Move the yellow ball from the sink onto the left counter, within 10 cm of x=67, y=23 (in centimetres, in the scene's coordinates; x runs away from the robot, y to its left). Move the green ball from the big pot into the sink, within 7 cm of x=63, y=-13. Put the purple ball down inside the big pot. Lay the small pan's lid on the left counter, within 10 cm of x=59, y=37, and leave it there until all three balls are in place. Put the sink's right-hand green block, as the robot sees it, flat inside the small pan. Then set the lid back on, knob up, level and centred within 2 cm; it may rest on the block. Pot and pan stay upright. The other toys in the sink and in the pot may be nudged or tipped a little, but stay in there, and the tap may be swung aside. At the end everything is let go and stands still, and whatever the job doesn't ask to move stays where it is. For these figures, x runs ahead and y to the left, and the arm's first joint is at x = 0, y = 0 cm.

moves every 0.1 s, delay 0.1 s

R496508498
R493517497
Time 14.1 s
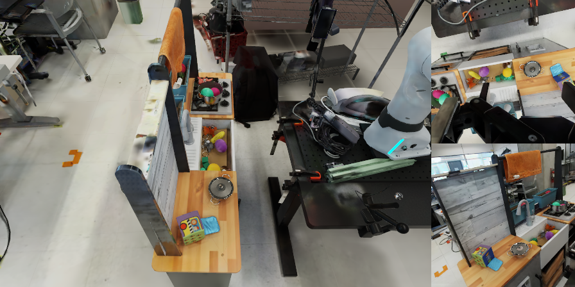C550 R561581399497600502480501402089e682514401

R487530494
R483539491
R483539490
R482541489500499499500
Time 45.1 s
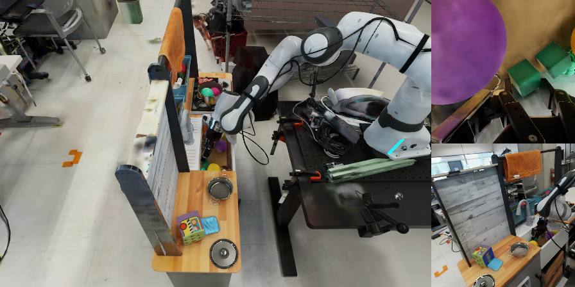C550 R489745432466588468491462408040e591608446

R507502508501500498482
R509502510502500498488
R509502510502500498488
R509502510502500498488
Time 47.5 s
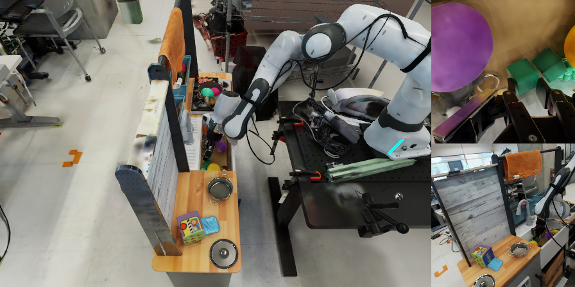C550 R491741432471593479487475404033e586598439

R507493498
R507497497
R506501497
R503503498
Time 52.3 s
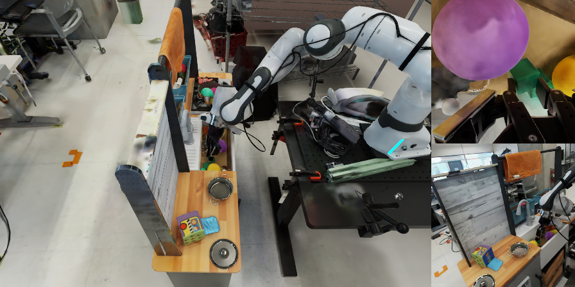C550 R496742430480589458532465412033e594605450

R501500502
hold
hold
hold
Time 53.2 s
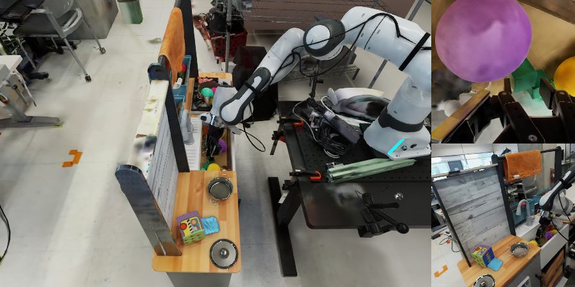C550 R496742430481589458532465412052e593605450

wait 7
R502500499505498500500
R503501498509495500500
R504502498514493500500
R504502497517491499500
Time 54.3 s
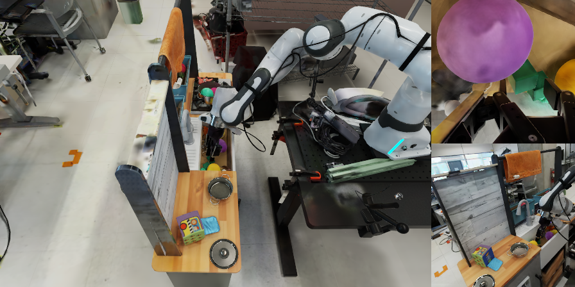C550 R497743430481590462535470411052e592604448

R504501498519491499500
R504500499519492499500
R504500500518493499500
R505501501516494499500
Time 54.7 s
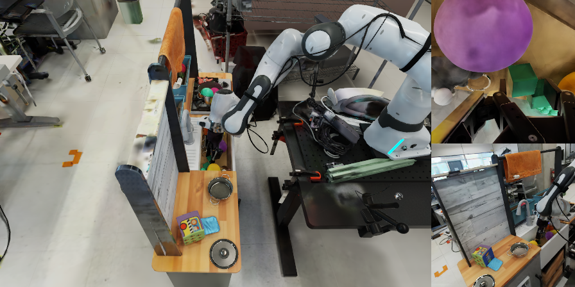C550 R497744429485596476543484411052e587600441

R504501501511496499500
R503502501507498500500
R502502502504499500500
R502502502503500500500
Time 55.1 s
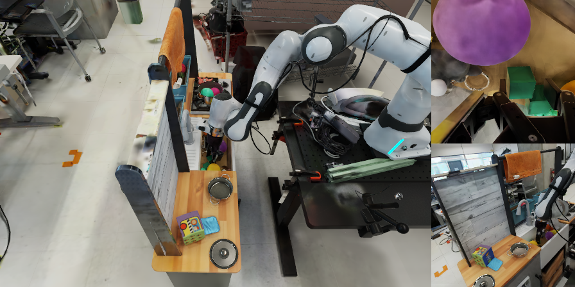C550 R498745429486597482546490412052e585598436

R501501501
hold
hold
hold
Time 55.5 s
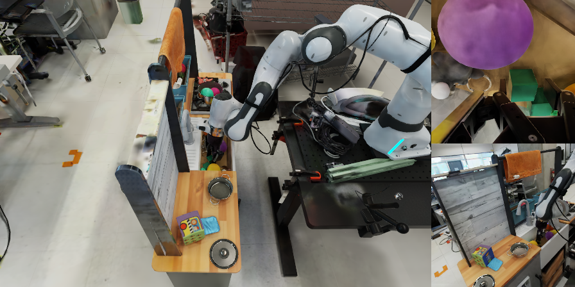C550 R498745430487598483546491412052e585598436

hold
hold
hold
hold
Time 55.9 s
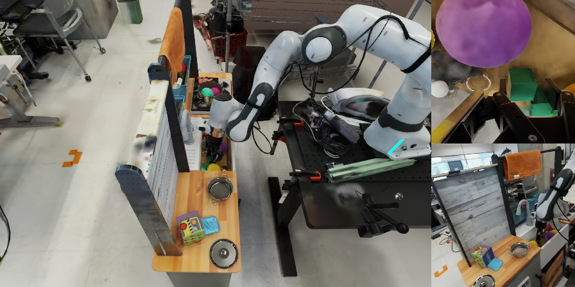C550 R498745429486598484546492412052e585598436

hold
hold
hold
hold
R500500501500500500460
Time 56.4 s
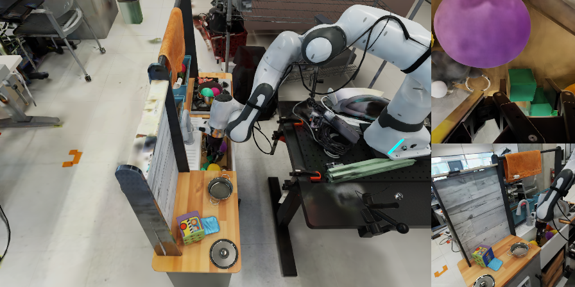C550 R498746429486598485546492412052e585598436

R500500501500500500460
R500499500500500500460
R500499500500500500465
R500499500500500500471
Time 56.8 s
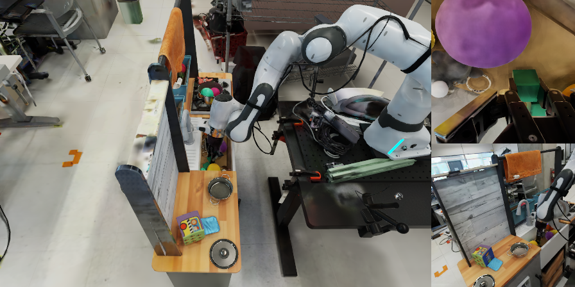C550 R498746430486598485546493412029e584598436

R500499500500500500471
R501490501500500500471
R503480503
R506461505
R510446506
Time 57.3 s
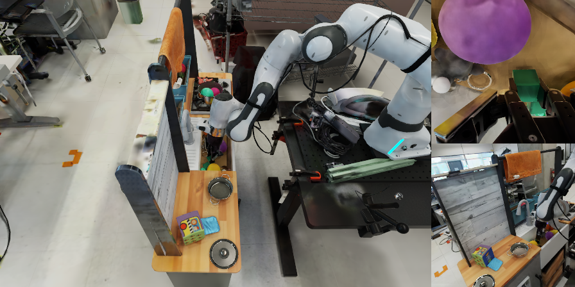C550 R497742430485598485546493411029e585594436

R516433496
R521426485
R524432463499500500490
R526440446499499501490
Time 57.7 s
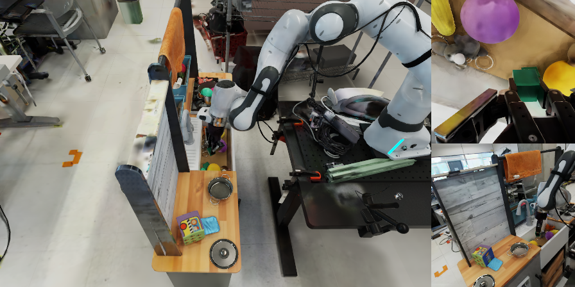C550 R499724428485598486545494411029e586578435

R525457441500499502490
R522470443500499502490
R517479449501500502490
R511487468
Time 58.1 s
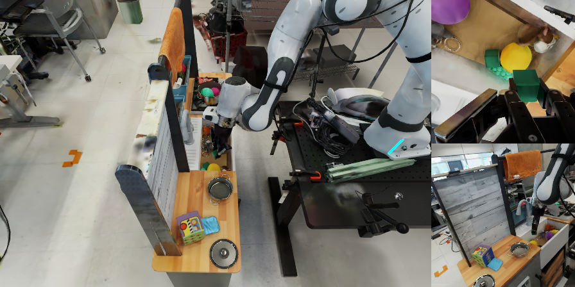C550 R505712410483597485546495411029e587564428

R508490470501500502490
R506491468501500503490
R505490462501500503490
R504492469
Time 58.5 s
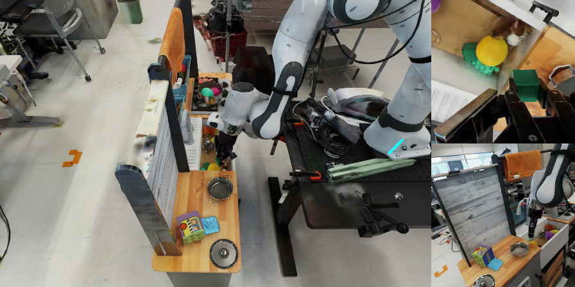C550 R508711400481597486546497412029e587560421

R504491466501500502490
R503492467
R503492467501501502490
R501494474
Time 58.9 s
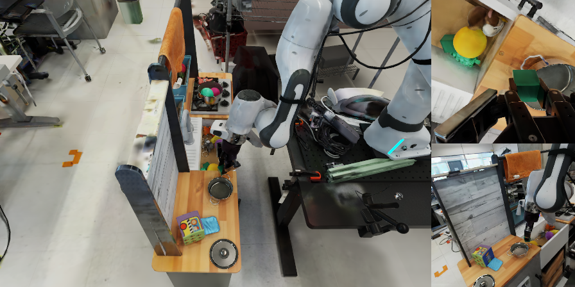C550 R510709388479597487547498412029e586558413

R500495478
R499495482500502502490
R499496485
R499497487
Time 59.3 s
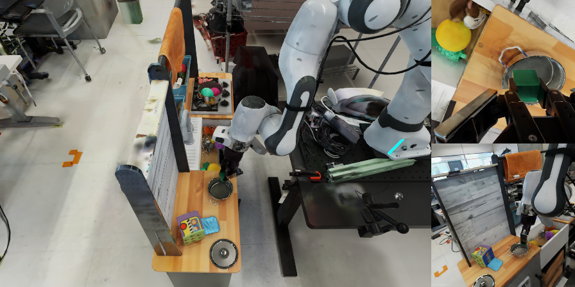C550 R511708382477597487547499412029e586557407

R499497490
R498497491
R498496491
R498496491
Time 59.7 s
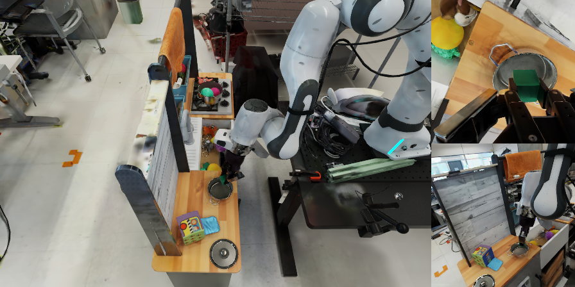C550 R512708379477596487547499412029e586557405

R498496490
R498497491
R498497494
R497497497
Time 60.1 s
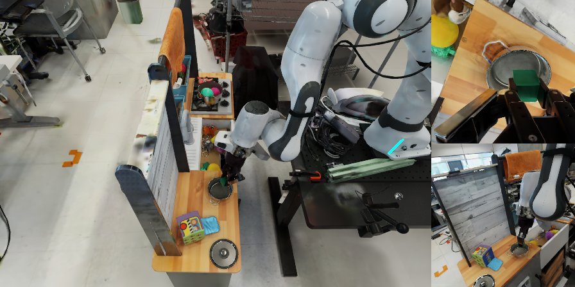C550 R512708376477597487547499412029e586556403

R497497499
R497497500
R497497499
R497498498
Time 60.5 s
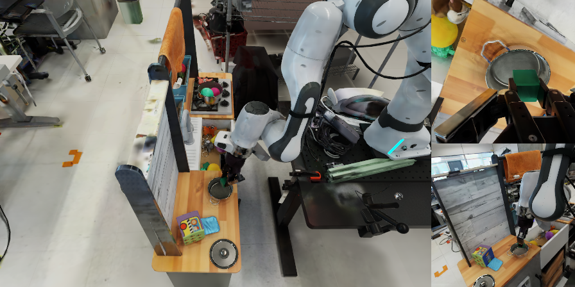C550 R512708376477596487545499411029e586556402

R498499499
hold
hold
hold
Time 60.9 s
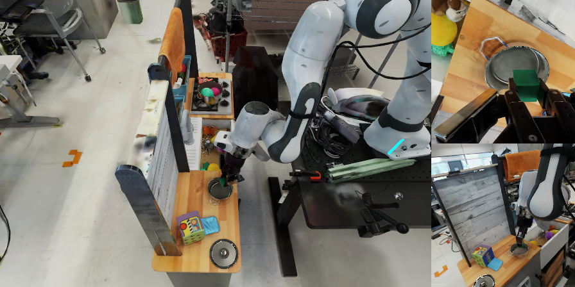C550 R511707376477596487545499411029e586556402

hold
hold
hold
hold
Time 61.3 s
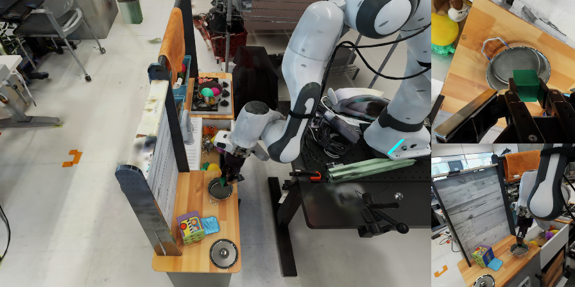C550 R511708376477596488546500411029e586556402

R499505499
R498509499
R496515498
R494520497
R493524497
R490526497
R488525496
R487523496
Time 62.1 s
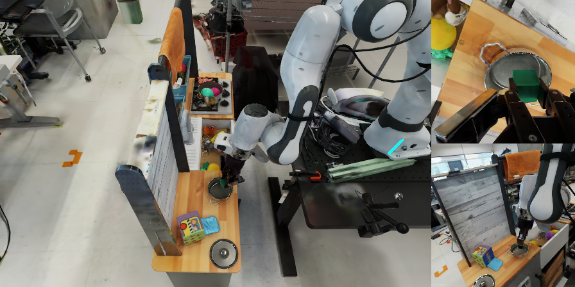C550 R512711376478597488546499411029e585559402

R487521496
R488519496
R489518497
R490517497
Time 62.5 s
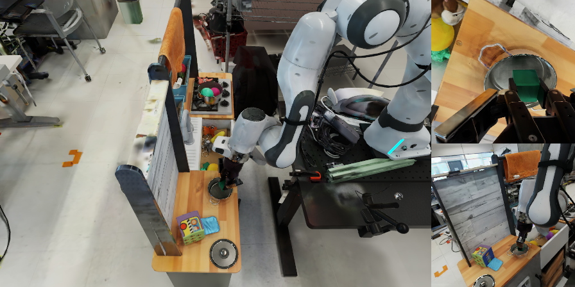C550 R510715376478597487546499411029e584562401

R490516497
R490515497
R490514497
R491514497
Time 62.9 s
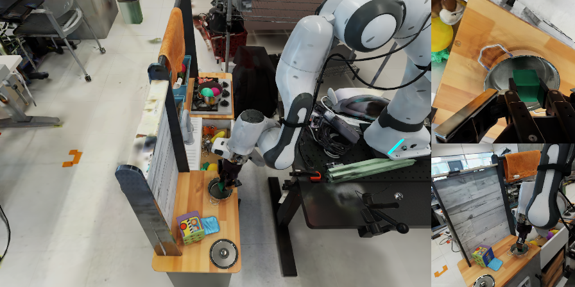C550 R510716375478597487546499411029e583564401

R492513497
R492512497
R492511497
R492510497
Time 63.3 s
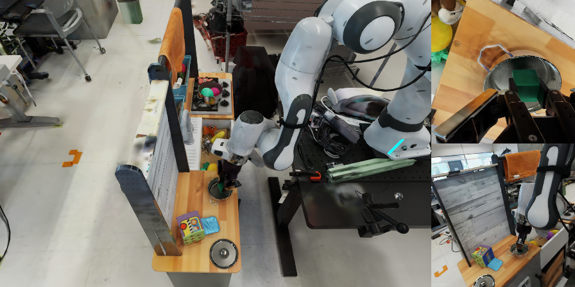C550 R509717375478597487546499411029e583565401

R493509498
R495507498
R497504499
hold
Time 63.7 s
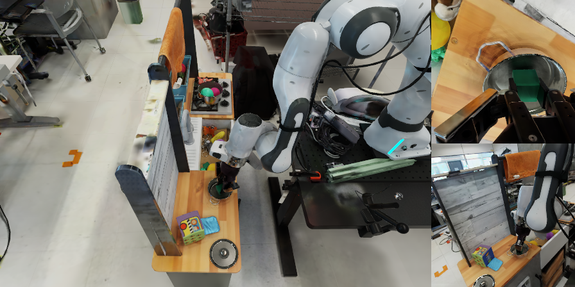C550 R508719375477597487546499411029e582567400

hold
R501497501
R501497501
R502497501
R502498501
R502498500
R502498500
R502498500
R502498500
R502498500
R502498500
R502498500
R502498500
R502498500
R502498500
R502498500
R502499500
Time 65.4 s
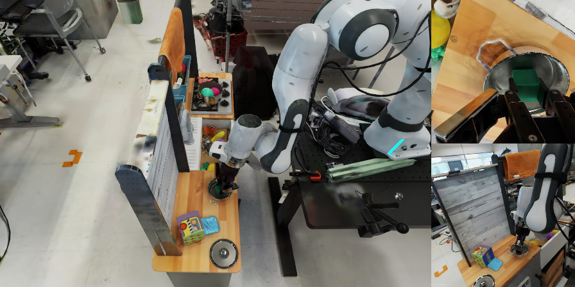C550 R507720375476596487546500411029e582568400

R502499500
hold
hold
hold
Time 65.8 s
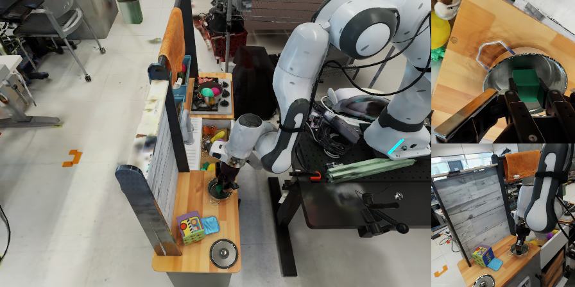C550 R508719375477596487546499411029e582567400

hold
hold
R500501500501500500519
R500501500501500500519
R500500500501500500519
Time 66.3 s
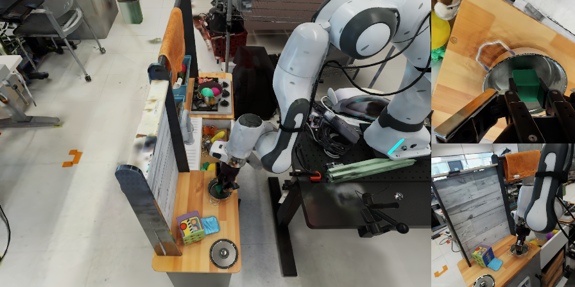C550 R508719375477596487546500411035e582567400

R499500501500500500512
hold
hold
hold
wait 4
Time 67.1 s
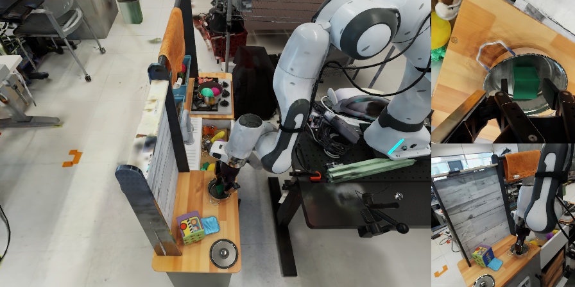C550 R508719375477596488546500411048e582567400

R502491501
R505481501
R508464510
R513451519500499499500
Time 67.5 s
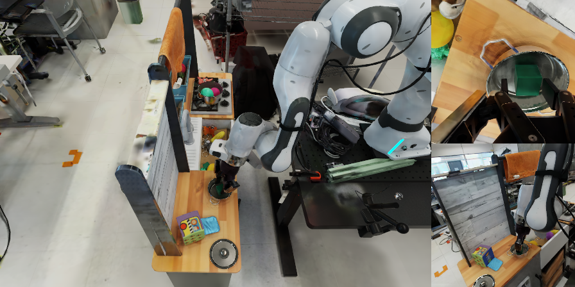C550 R507716376476596488546500411048e583564402

R513452531
R512458538501497497500
R510467542501496497500
R508479531501496498500
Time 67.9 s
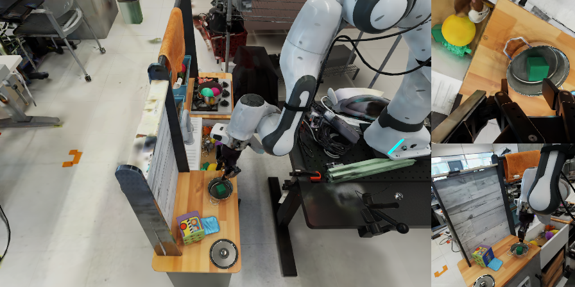C550 R509703387477597489544500410048e588554407

R505486531501495498527
R503490531501495498527
R501490536501495498526
R499491530501495499514
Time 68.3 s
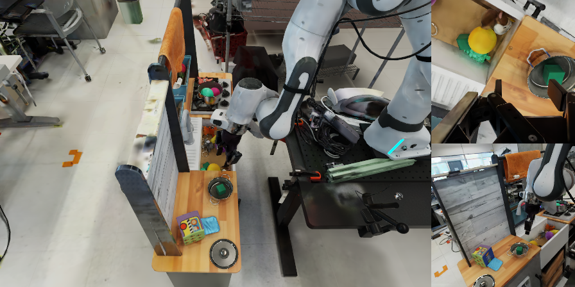C550 R510699398480597490545500411073e591549415

R497490533501495499500
R496491534501495499500
R494491538502495498500
R492493531501495499500
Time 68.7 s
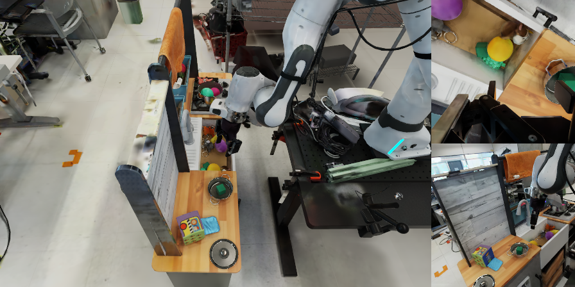C550 R510697410482598491547500412075e594548422

R490493534501495499500
R488495535501495498500
R487495541502494498500
R487496534502495499500
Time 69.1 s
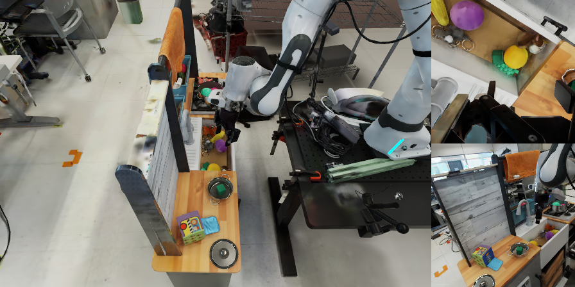C550 R509695422485598491549500413075e596547427

R487498535502495499500
R487499536502495499500
R486500541502495498500
R485502534501495499500
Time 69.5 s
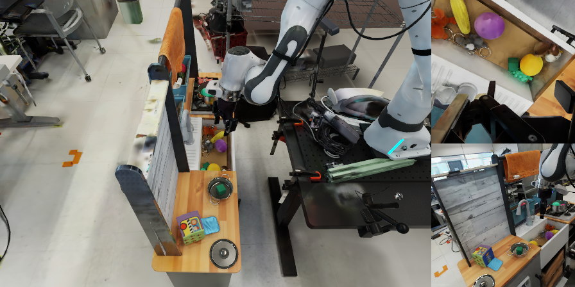C550 R508692433487599493551500414075e598547431

R484503536501495499500
R483506538501495499500
R482508543501495498500
R482510535501495499500
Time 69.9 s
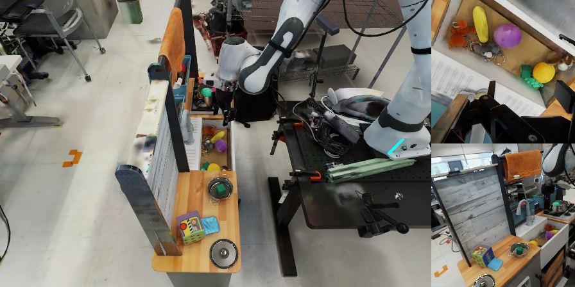C550 R507690445490599494553500415075e599548435

R482510538501496499500
R481510540501495499500
R481510544502495499500
R482510538501496499500
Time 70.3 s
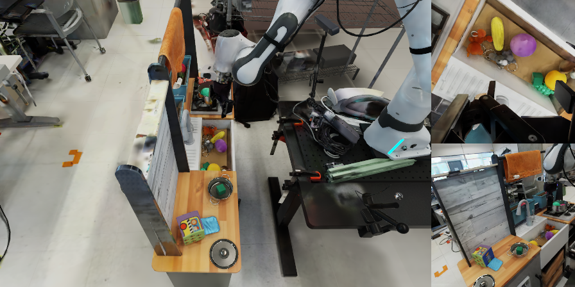C550 R506689457493600495554500416075e599551439

R482510540502496499500
R482511543502495499500
R482510548502495499500
R483511541502496499500
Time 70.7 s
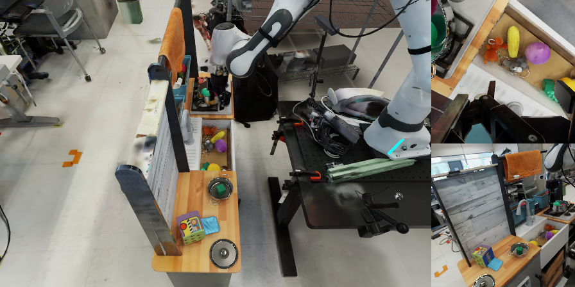C550 R504689468495600496556499417075e599554443

R484511544502496499500
R484512546503496498500
R483511551503496498500
R484512543503496499500
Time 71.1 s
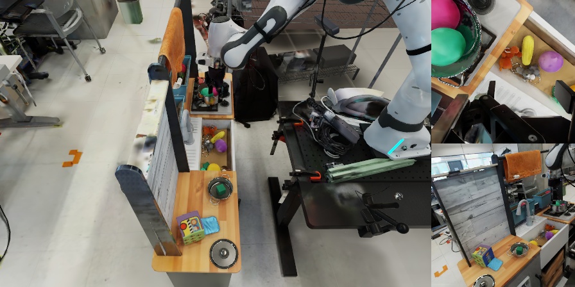C550 R502688479497600497557499418075e598559446

R483512545503496499500
R484513546503496499500
R485512546503496499500
R486513540502497499500
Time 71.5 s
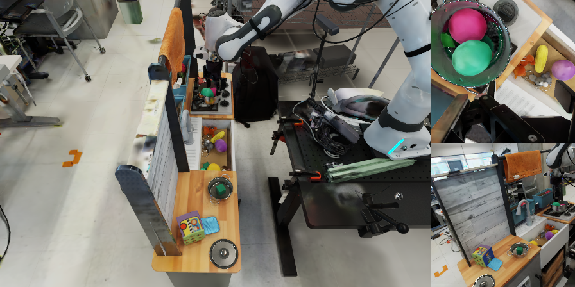C550 R500687491498600498559499419075e597565449

R487513536502497499500
R488513531502497499500
R488513528503497500500
R490513526503497500500
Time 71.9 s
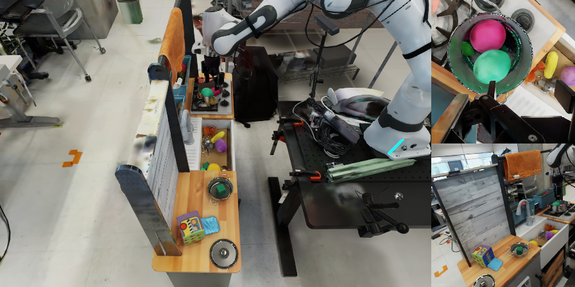C550 R498687498499600497559498420075e596571451

R492513522503497500500
R493512520503498499500
R493512519502498499500
R494511519502498499500
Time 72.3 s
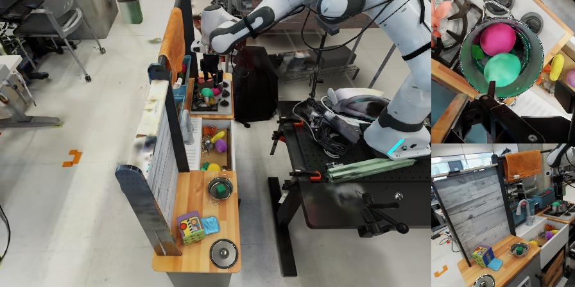C550 R498687502499600498559498420075e596575452

R493512520503497500500
R494512518503497500500
R495513515503498500500
R496512512502498500500
